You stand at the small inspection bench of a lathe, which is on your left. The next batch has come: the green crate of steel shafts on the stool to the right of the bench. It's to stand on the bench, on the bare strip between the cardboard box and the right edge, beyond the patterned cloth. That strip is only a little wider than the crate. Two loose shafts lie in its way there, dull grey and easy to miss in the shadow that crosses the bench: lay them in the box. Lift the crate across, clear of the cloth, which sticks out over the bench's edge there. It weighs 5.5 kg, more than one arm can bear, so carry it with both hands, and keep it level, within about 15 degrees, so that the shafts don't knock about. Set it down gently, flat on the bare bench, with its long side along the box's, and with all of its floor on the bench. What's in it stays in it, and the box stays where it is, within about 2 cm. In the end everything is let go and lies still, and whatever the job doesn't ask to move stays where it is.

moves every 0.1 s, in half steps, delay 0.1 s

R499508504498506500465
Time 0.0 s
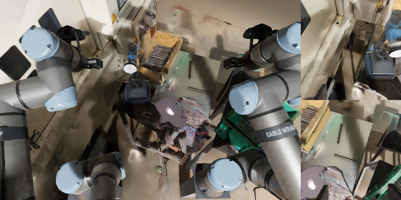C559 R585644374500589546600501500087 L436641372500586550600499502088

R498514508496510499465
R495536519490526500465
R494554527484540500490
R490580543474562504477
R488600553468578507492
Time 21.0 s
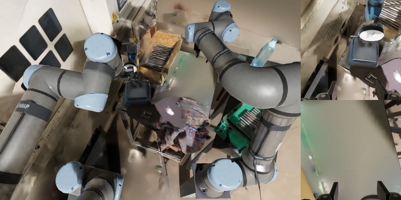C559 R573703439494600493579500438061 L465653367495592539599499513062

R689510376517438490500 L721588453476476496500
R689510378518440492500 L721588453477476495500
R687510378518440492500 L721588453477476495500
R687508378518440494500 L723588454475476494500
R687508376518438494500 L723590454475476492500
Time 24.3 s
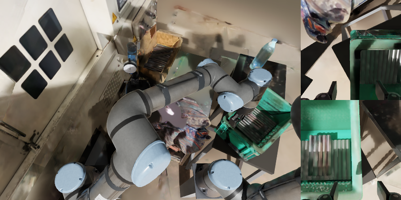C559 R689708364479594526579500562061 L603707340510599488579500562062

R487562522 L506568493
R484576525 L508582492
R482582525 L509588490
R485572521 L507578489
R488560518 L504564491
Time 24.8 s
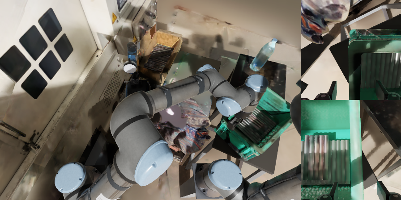C559 R687717367479594526579500562061 L604716339510599488579500562062

R491540512 L501544494
R494524507 L499528496
R497512505500498500460 L499516498500500500460
R498506501500498500460 L499508498500500500460
R498502501500498500460 L498504500500500500460
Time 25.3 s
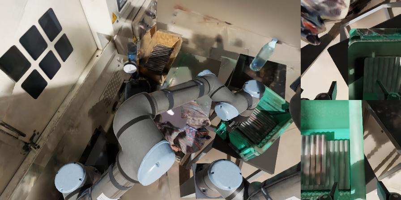C559 R686723369479594526579500562061 L605723338510599488579500562062

hold
R500498500500500500460 L498502500500500502460
R500498500500500500466 L498502500500500502463
R500498500500500500479 L500500500500500502477
R500498500500500500479 L500500500500500500478
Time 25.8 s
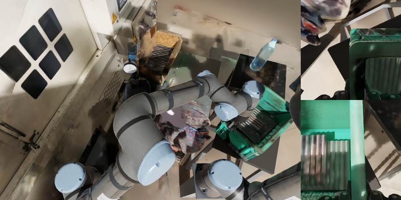C559 R686723369479594525578500562021 L604723338510599487579500562021

R500498500500500500480 L500498500500500500480
L502498500500500500480
L502498500500500500480
R500496500 L502496500
R500492500 L502492500
R500488500 L502488500
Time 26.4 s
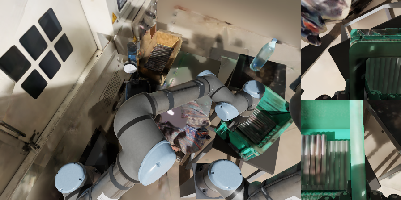C559 R686723369479594525578500562021 L604723338509599487579501562021

R500484500 L502484500
R502478500 L502478500
R503472503 L503472503
R503466505 L505466503
R503462505 L505460503
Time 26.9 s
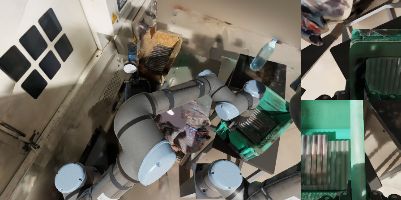C559 R685722368479595524578502563021 L604723338508599487579502562021

R503466505 L505462503
R503472505 L505468503
R503480505 L505474503
R503484505 L505478503
R503488505 L505480503
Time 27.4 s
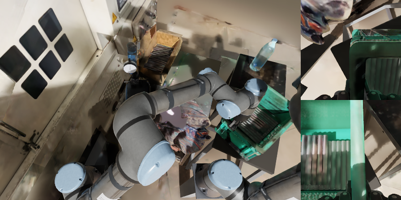C559 R685719368479595524578502563021 L604720338508599487579502562021

R503488505 L505482503
R503488505 L505482503
R503488505 L505482503
R503490505 L505482503
R503490505 L505482503
R503490505 L505482503
R503490505 L505482503
R503490505 L505482503
R503490505 L505482503
R503490505 L505482503
R503482505 L505476503
R503476505 L505470503
R503456505 L505448503
R503436505 L505430503
R503408505 L505402503
R503384505 L503378503
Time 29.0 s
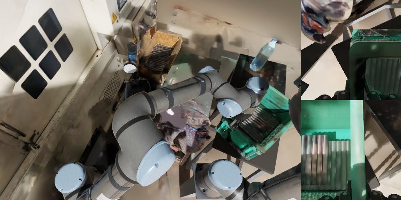C559 R685716368479595524578502563021 L604717338508599487579502562021

R500368508 L501362506
R497356514 L498350508501498496490
R479372536502496499490 L484366523501494496490
R463390559503494497490 L473384537501492496490
R439420593503488497490 L454416557501488496490
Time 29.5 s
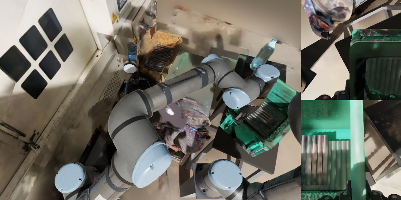C559 R684699370478595524578502563021 L603700339508599487578502562021

R419446619502486499490 L437440574503484497490
R403466640502482499490 L426460587503482497490
R393478651502480499490 L418474596503480497490
R389484659502480499490 L417482602503478497490
R384490662502478499490 L414486603501478496490
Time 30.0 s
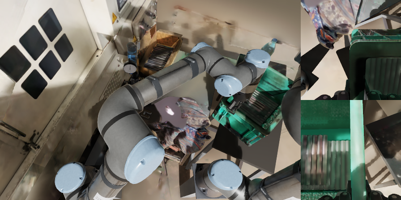C559 R674691384477595523573501568021 L595692348509599488574502568021

R383490664502478499490 L416486604501478496490
R382492663502478499490 L416486605501478496490
R382492663502478499490 L416486605502478499490
R380492663502480499490 L416486605502478499490
R378492662502480500490 L416486605502478499490
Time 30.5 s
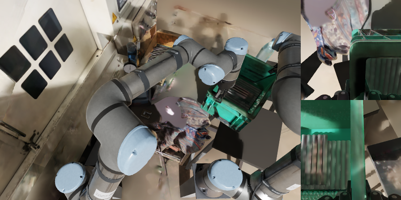C559 R655691410475595519564501577021 L581692364511599489565502576021

R378492662502480500490 L415488607502478499490
R376492662502478500490 L417488608503478497490
R376492662504478501490 L417488608503478497490
R374492661504478501490 L417488608503478497490
R374490661504478499490 L417488608502478499490
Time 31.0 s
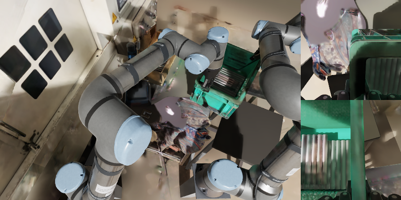C559 R638691432473595517556502583021 L570692379512599490557502582021

R372490661504478499490 L419486608502478499490
R372490659502478499490 L419486608500478498490
R372490659502480500490 L419488608502478499490
R373492657502480500490 L421488611500478498490
R384506645502482500490 L427506602500480498490
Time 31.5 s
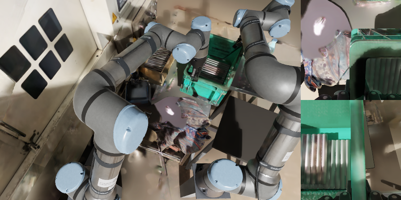C559 R619691455471595514546501589021 L557691394513599492547501588021

R393520633504482501490 L433520593500482498490
R417540602504486501490 L450542573500486498490
R439558576504490501490 L463560553502490499490
R462560549504494501490 L478564534502492499490
R477556529 L487560520
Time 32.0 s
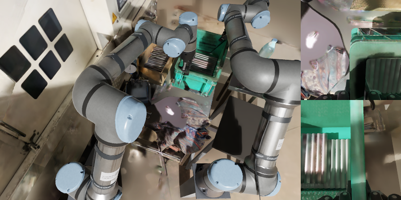C559 R604696474470595511538502592021 L548695408514599493539501592021

R487544520 L493550513
R493536511 L496540507
R496528507 L499532506
R498522508 L499526504
R499512506 L499516504
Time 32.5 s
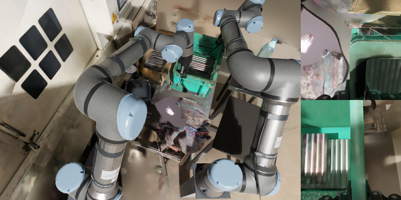C559 R601705477470595511537501593021 L546704410514599494537501593021

R499506506 L499508504
R499498506 L499502504
R499494506 L499498504
R499492506 L499496504
R499492506 L499496504
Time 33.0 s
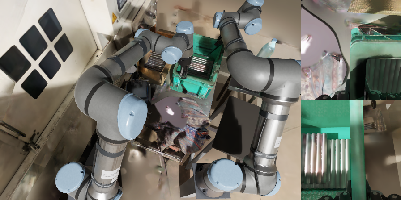C559 R601707477470595511537501593021 L546707410514599494537501593021

R499492506 L499494504
R499492506 L499494504
R499492506 L499494504
R499492506 L499494504
R499492506 L499494504
R499492506 L499494504
R499490506 L499494504
R499494506 L499496504
R499496506 L499498504
R499498506 L499500504
R499500506 L499502504
R499500506 L499504504
R499500506 L499504504
R499498506502500499532 L500502502500500498532
R499496506502500499532 L500500502500500498532
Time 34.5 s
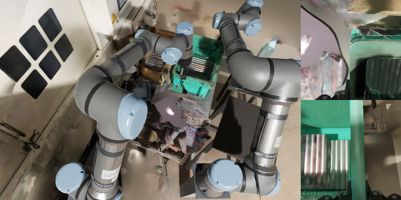C559 R601708477469595511537501593021 L546708410514599494537501593021

R499494504502500499532 L500496502500500498532
R499492504502500500532 L500494502500500498532
R504482501500500500527 L498484501500500500527
R509472498500500500510 L496472501500500500513
R512464495 L493462503
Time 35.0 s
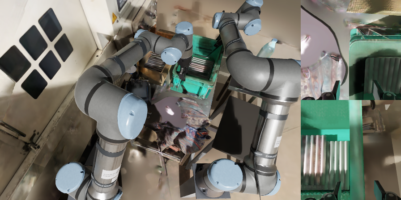C559 R601707478470595512536500593053 L546707410515599494537500593053

R516458493 L491454504
R516456493 L491450504
R518454494 L491450504
R514464495 L493460503
R514464493 L493460503
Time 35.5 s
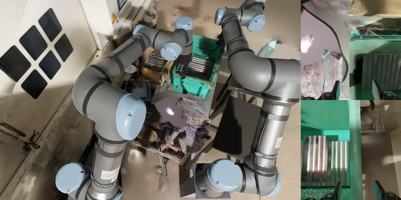C559 R603701477470595512536500593053 L545701411515599494537501593053

R514462493 L493460503
R516458493 L491456502
R516456493 L491452504
R516454493 L491450504
R516456493 L491452504
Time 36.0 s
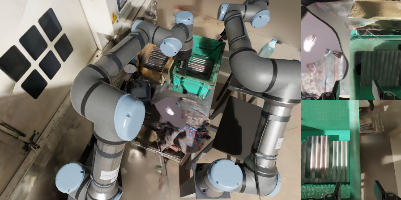C559 R605695476470595512536500593053 L544695411515599494537501593053

R512468495 L493464503
R509478496 L496476501
R505488497 L496486501
R505494497 L498492501
R502496499 L498496501
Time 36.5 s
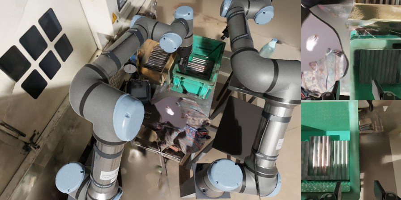C559 R606691476470595512536500593053 L544691411515599494537501593053

hold
hold
hold
hold
hold
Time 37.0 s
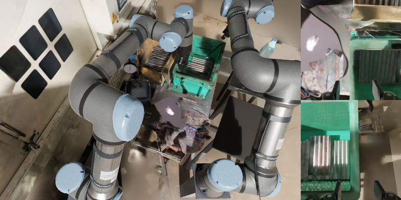C559 R606690476470595512536500593053 L543690412515599494537500593053

hold
hold
hold
hold
hold
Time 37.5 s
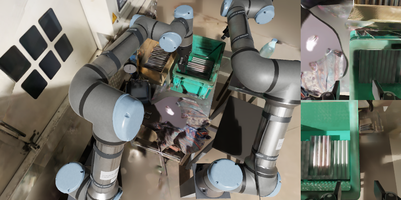C559 R606690476470595512536500593053 L543690412515599494537500593053

hold
hold
hold
hold
hold
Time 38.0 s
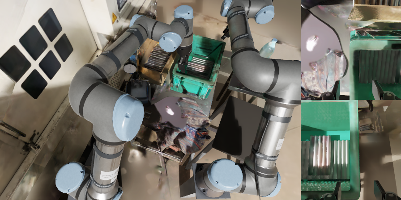C559 R606690476470595512536500593053 L543690412515599494537500593053

done
